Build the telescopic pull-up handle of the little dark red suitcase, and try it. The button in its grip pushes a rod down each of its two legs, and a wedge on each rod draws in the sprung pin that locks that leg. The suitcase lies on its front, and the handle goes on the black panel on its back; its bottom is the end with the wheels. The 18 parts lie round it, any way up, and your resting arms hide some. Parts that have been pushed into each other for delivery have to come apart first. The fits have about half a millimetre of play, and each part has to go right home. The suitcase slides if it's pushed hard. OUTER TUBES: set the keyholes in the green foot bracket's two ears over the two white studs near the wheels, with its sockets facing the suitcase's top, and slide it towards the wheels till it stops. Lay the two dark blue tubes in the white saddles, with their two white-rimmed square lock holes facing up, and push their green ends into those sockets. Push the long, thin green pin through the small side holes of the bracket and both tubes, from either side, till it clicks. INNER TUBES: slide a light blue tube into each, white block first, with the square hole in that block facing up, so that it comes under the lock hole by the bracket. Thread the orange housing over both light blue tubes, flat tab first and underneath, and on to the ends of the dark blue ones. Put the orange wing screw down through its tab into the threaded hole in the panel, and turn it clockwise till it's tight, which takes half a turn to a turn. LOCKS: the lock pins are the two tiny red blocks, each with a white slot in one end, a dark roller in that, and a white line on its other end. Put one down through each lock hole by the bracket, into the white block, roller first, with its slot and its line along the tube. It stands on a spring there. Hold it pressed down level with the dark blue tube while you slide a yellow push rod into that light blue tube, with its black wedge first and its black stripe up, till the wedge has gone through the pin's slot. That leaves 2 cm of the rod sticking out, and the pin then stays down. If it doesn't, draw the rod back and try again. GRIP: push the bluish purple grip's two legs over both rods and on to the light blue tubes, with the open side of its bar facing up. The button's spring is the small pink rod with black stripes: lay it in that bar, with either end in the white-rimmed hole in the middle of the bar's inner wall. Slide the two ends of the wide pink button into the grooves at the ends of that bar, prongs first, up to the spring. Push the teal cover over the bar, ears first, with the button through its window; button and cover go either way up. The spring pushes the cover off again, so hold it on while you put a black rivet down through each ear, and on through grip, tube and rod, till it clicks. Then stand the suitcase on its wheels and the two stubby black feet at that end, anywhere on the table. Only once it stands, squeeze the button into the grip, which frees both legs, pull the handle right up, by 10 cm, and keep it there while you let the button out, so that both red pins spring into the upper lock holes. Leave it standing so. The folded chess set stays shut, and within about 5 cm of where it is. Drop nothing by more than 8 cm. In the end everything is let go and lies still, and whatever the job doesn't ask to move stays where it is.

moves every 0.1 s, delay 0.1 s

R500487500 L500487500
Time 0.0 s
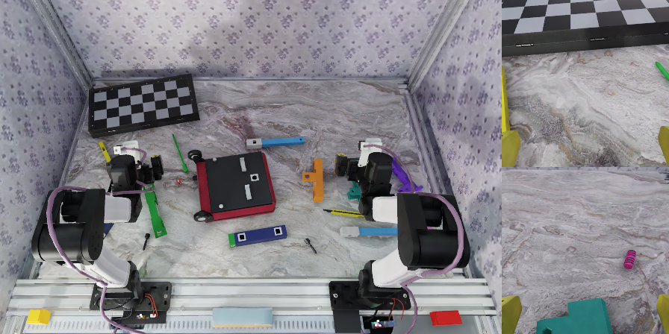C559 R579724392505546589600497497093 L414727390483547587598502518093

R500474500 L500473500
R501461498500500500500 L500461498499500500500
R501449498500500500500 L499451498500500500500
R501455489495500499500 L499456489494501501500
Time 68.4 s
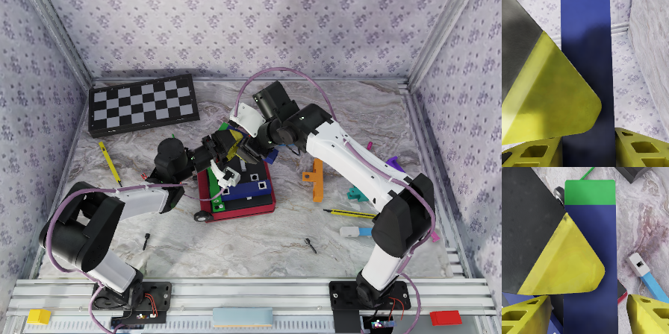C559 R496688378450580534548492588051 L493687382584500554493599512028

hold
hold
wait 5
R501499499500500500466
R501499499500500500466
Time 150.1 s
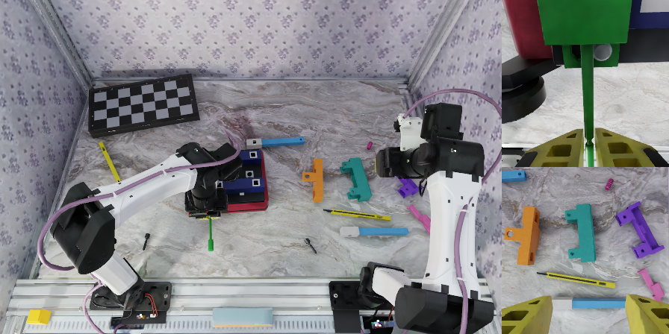C559 R582679357499588547600500503050 L473718340501600494600500509005

L498502496
L499501496
L499501497
L499501498
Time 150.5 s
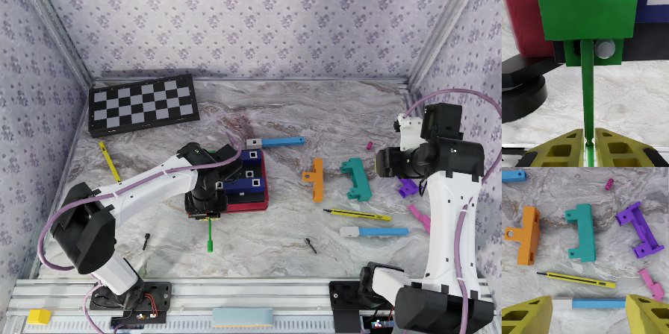C559 R582679357499588547600500503050 L472719339500600493600501508005

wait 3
L499499502
L499499505
L499499507
L500499508
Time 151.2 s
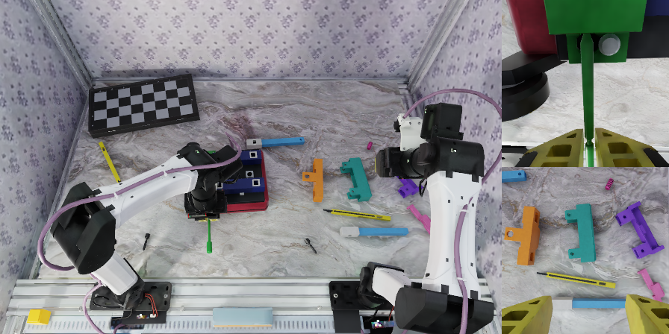C559 R582679357499588547600500503050 L472719339499600493600502509005

L501499510
L501499512
L502499511
L503498510
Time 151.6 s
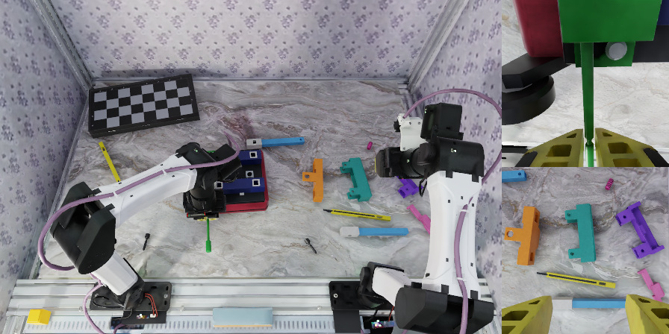C559 R582679357499588547600500503050 L471719339499600492600502510005

L505498509
L505498509
L505498509
L505498509
L505498509
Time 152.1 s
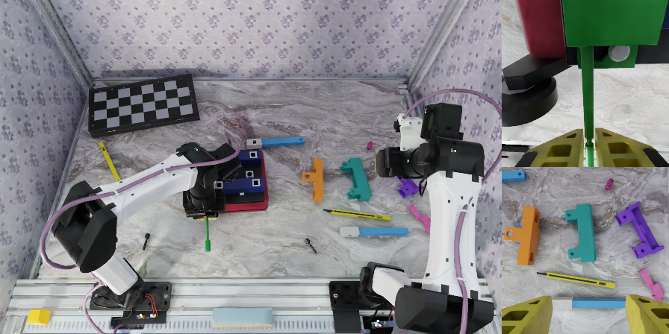C559 R582679357499588547600500503050 L471719339498600491600503509005

L505499509502501497496
L505499509503500497496
L505500509504500497496
L505500508504500498496
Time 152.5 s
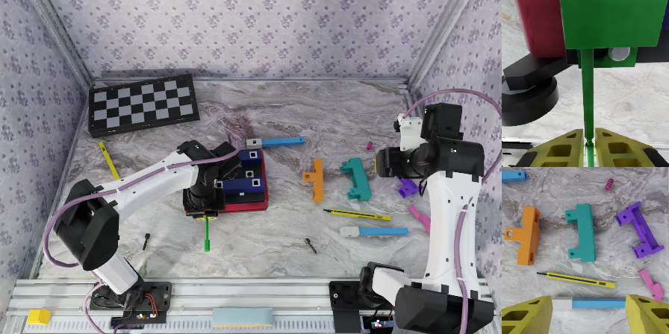C559 R582679357499588547600500503050 L471719339498599489600503508005

L504500507503500498496
L504500507503500498496
L504500507503500498496
L504500507503500498496
L504500507503500498496
L504500507503500498496
L504500507503500499496
L503500506503500499496
L503500506503500499496
L503500506503500499496
L503500506503500499496
L503500505
L501499504
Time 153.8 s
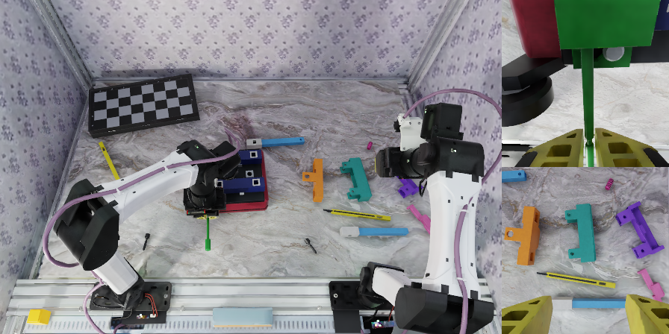C559 R582679357499588547600500503050 L471719340499600490600502508005

L500499503
hold
hold
hold
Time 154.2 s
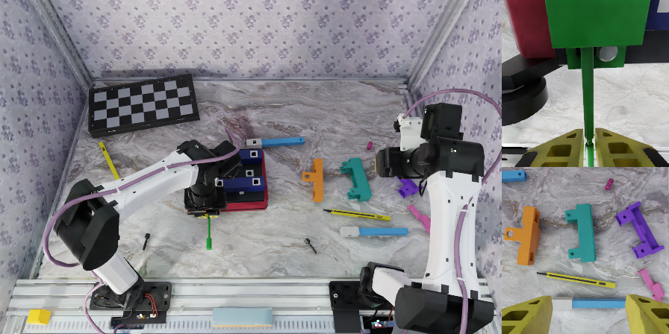C559 R582679357499588547600500503050 L472719341500600491600501508005

hold
hold
hold
hold
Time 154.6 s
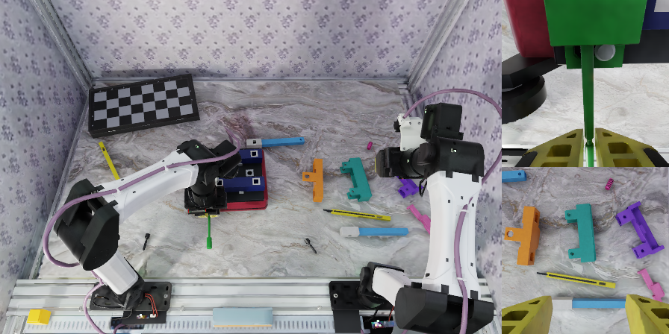C559 R582679357499588547600500503050 L472719341499600492600501508005

L499500498
L499500500
L499500503
L499501504
L499501505500501500496
L500500502
L501498500499502501496
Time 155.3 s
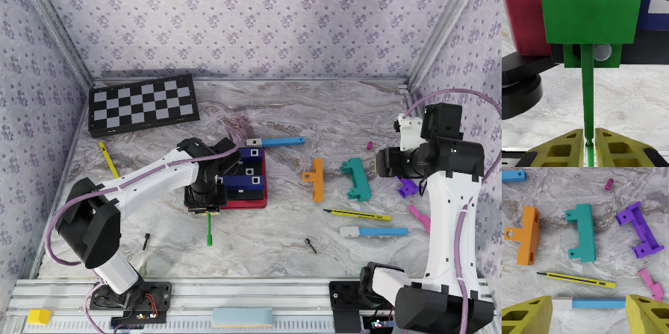C559 R582679357499588547600500503050 L472719343500600493600501508005

L499498499
L497499498
L495502490495502501496
L496501484493502501496
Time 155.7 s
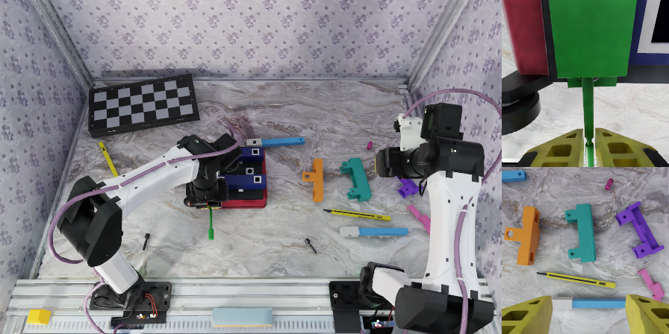C559 R582679357499588547600500503050 L473718347500600498600500508005

L497501481493502501496
L497501481493501501496
L497501480492501501496
L496501480492501501496
L497501480492501501496
L497501480492501501496
L497501480492501501496
L496501481492501501496
L496501482493501501496
L496501484493501501496
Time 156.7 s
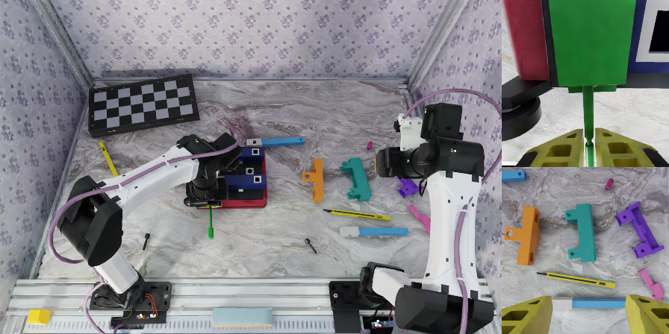C559 R582679357499588547600500503050 L473718348500600499600500508005

L495501485494501501496
L495501487495500501496
L495501489496500502496
L495501492497500502496
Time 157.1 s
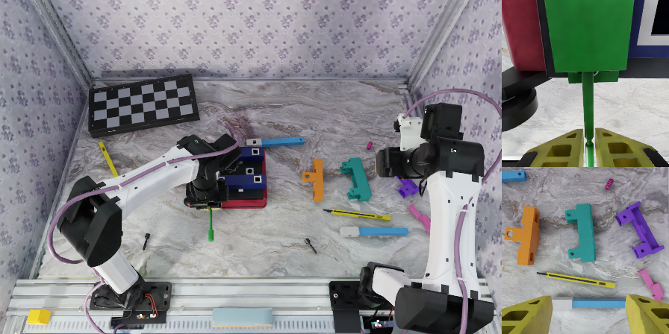C559 R582679357499588547600500503050 L473718346501600496600499507005

L495501495
L495502497
L495502497
L496502499
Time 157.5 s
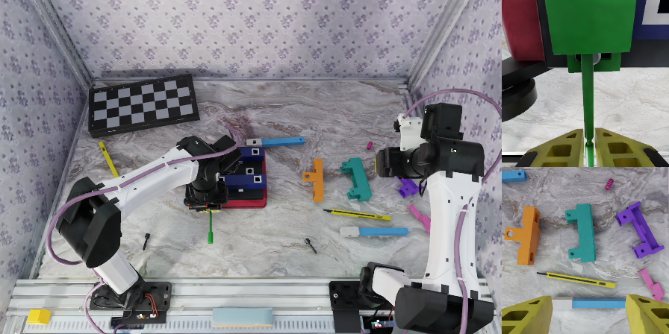C559 R582679357499588547600500503050 L473718344501600494600499507005

L497501500
L497501500
L498501501
L499501502
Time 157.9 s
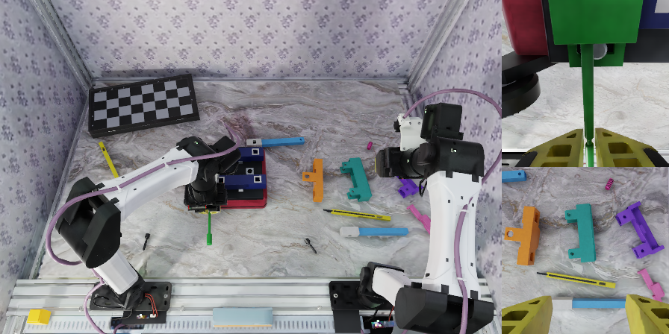C559 R582679357499588547600500503050 L472718343499600492600501507005

L502500504
L502500504
L502500504
L502501506
L503503508502501499496
L505503508
L507504508502503499496
L507502508502503499496
L508501508502503499496
L506500508
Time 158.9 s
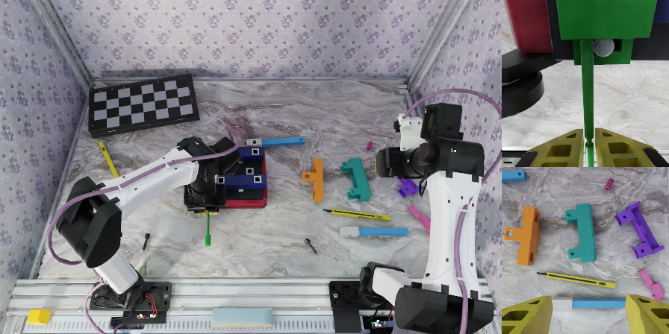C559 R582679357499588547600500503050 L471719343499600492600502506005

L503500509
L505500509
L507501507
L507501507
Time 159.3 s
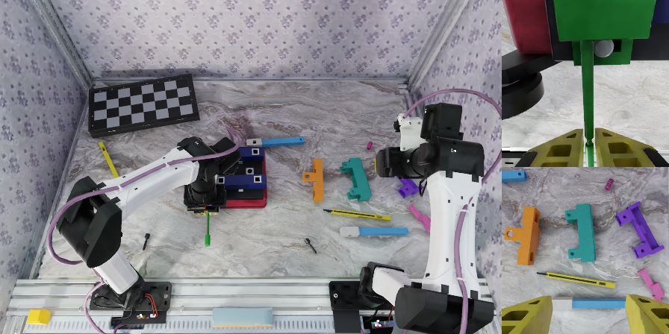C559 R582679357499588547600500503050 L471719343498600492600502506005

L506501507
L506501508
L506501508
L506501507
L506499507
L505498506
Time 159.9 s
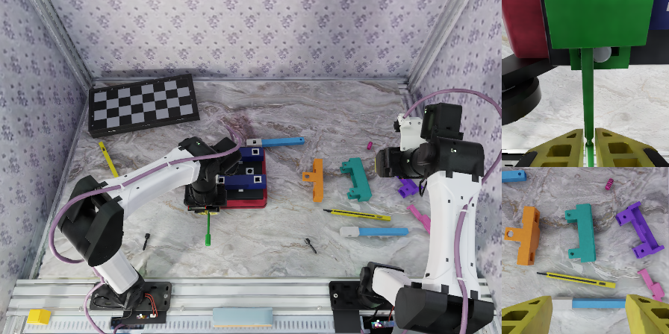C559 R582679357499588547600500503050 L472720343498600492600502505005

L505498505
L504498505
L504498505
L503498504
L503498503
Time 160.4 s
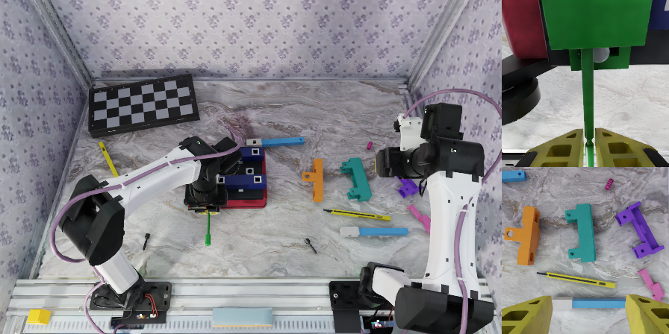C559 R582679357499588547600500503050 L472719343498600491600502504005

L503499503
L502499503
L502499503
L502499503
L502499503
L502499503
L501500503
L501500503
L501500503
L501500503
L501500503
L501500503
L500500495
L500500488
L499500485
L496500483
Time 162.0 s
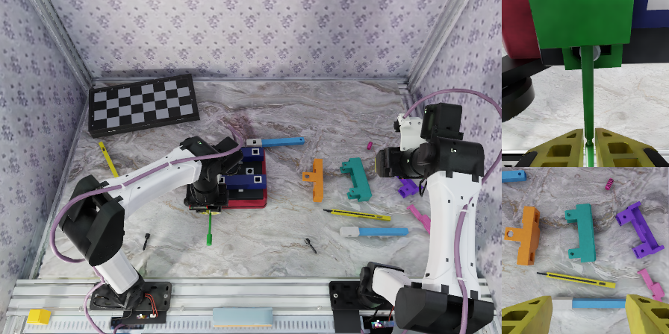C559 R582679357499588547600500503050 L474719344500600494600500503005

L491501488498498502496
L486503492496497504496
L486504492495497504496
L486504491495497504496
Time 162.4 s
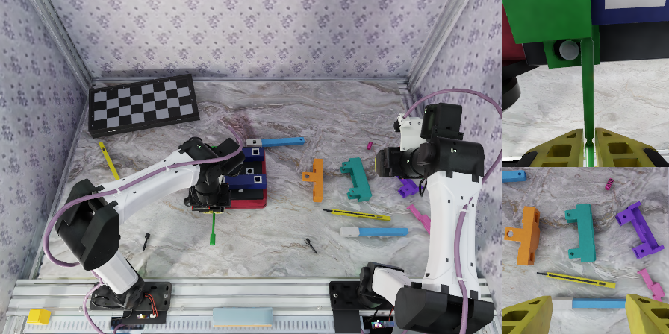C559 R582679357499588547600500503050 L475718344503600497600497502005

L486504491495497504496
L486504491495497505496
L486504491495497505496
L486504491495497505496
L486504491495498505496
L488504491496498504496
L490504492497499504496
L492504493497499503496
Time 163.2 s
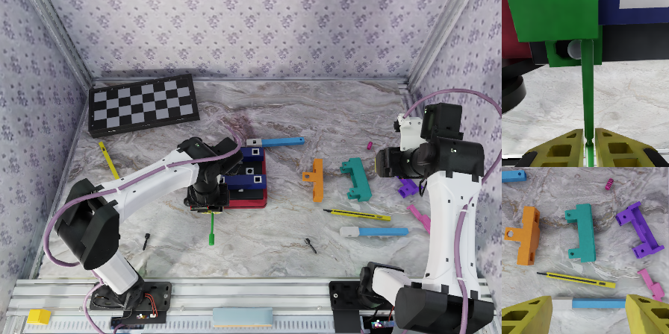C559 R582679357499588547600500503050 L474718344502600495600498504005

L495502493498500503496
L496500493
L497500494
L498500494
